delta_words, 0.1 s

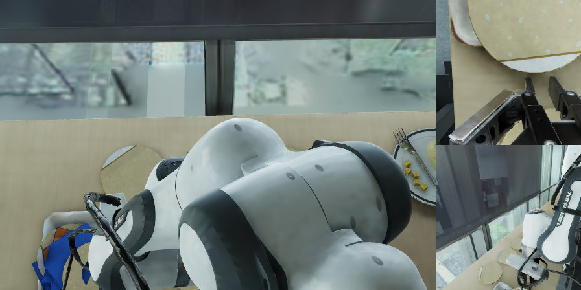R -125 1191 486, -22 98 -2, -6 1 100, 24. Camera 1211, 0 85 53, 100 0 0

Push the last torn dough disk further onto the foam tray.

R right 1 up 3 near 2 tipaway 0 open 1
